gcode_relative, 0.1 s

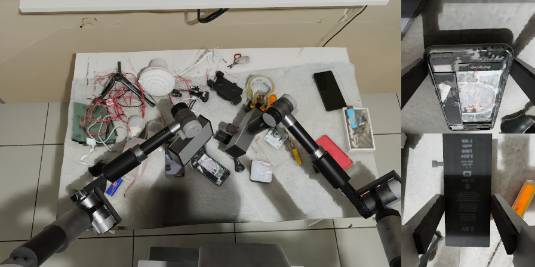R 524 -45 50, 13 28 -95, 89 -45 -1, 37. L 463 68 24, -14 -19 -97, 79 -62 1, 67. Camera 58 59 1228, 38 0 -92, 5 -100 2

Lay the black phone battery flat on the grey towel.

T1 G91 G1 X4.8 Y3.1 Z-2.3 A0.1 B0.1 C1.5 S0.0
T2 G91 G1 X-1.8 Y0.6 Z0.2 A0.0 B0.0 C2.2 S25.2
